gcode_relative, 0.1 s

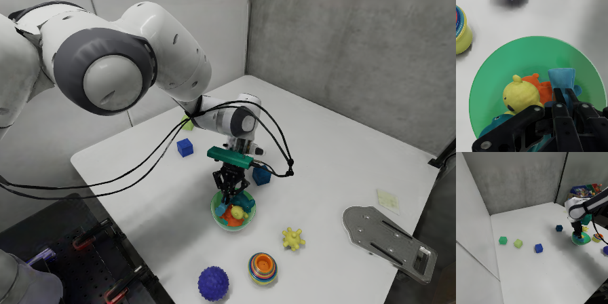R 532 -86 92, -52 -22 -83, -29 96 -7, 9. Camera 195 -399 750, 53 49 -69, 69 -72 2

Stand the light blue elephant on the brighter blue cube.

G91 G1 X0.2 Y0.4 Z18.7 A0.0 B0.0 C0.0 S0.0
